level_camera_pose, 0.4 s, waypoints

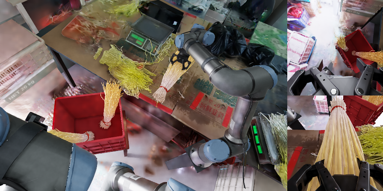R 315 891 684, -33 77 -55, -85 1 52, 71. L -280 474 82, -33 94 12, 32 -1 95, 88. Camera 1060, 8 88 46, 100 -9 0
R579723421467577445415501552071 L430618270467594512532499595088

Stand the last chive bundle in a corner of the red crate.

R562694398471590466432505574031
